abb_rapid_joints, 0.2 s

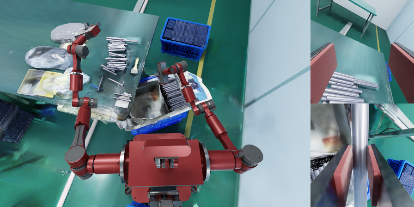R joints 161 -105 -106 -42 20 84 -77, 664 5 12, 39 34 -86, 89 13 45, 14. L joints -151 -79 106 -64 -32 47 -19, 894 426 309, 92 -30 -25, -16 -88 44, 50. Camera 1 35 1124, 35 0 -94, -3 -100 -1
T_ROB_R: MoveAbsJ [161.0,-105.1,-105.6,-42.5,19.7,83.9,-77.2], vmax, fine, tool0;
T_ROB_R: g_MoveTo 14.4;
T_ROB_L: MoveAbsJ [-151.1,-78.8,106.0,-64.1,-32.4,47.0,-19.0], vmax, fine, tool0;
T_ROB_L: g_MoveTo 50.5;

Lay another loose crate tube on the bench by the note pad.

T_ROB_R: MoveAbsJ [163.9,-109.7,-103.4,-52.2,14.6,92.0,-67.0], vmax, fine, tool0;
T_ROB_R: g_MoveTo 7.5;
